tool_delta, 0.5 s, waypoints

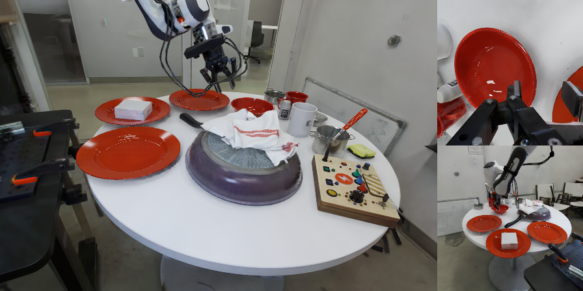R 45 256 832, 42 90 -14, -86 44 26, 50. Camera 365, 4 52 86, 100 -7 0

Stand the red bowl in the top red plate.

R487494509498494493501
